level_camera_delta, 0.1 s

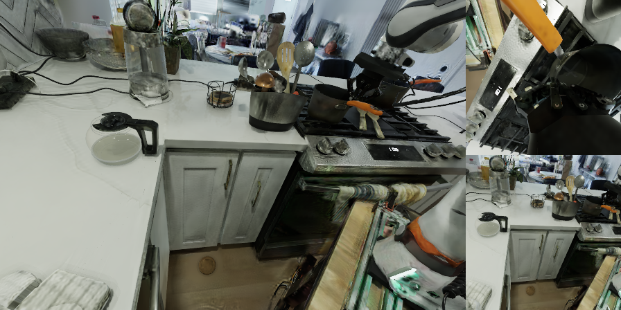R 513 256 722, -6 100 6, -68 -9 73, 4. Camera 379, 10 63 77, 99 -15 0

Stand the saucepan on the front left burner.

R500498502500500500496
